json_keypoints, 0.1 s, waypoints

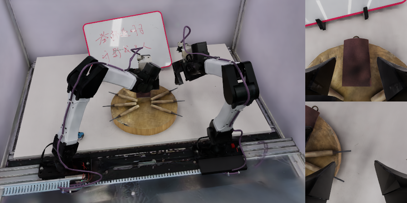R 342 -228 129, 70 30 -65, 39 -92 0, 84. L 378 -41 88, 90 -2 -44, -4 -100 -2, 84. Camera -739 62 1041, 72 -10 -69, -13 -99 0
{"right": {"points": [258.3, -264.0, 206.4, 321.7, -180.0, 128.8, 362.7, -275.6, 128.5]}, "left": {"points": [270.6, -38.5, 140.5, 376.3, -93.6, 86.5, 380.3, 10.7, 88.7]}}

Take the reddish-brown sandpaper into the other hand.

{"right": {"points": [257.9, -263.8, 206.2, 322.0, -179.9, 128.8, 362.9, -276.1, 129.0]}, "left": {"points": [272.1, -39.0, 125.9, 377.5, -95.1, 72.1, 382.0, 9.5, 73.9]}}
